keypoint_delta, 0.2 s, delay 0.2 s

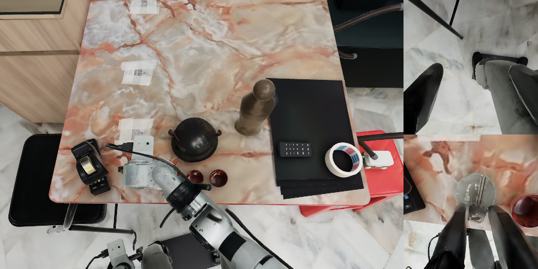R -147 674 147, -15 97 17, 99 14 5, 19. L -252 992 -57, -18 93 33, 93 5 37, 75. Camera 1080, 0 93 36, 100 0 0

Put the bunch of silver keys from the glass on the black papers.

R500492499517502502479497500 L500500500
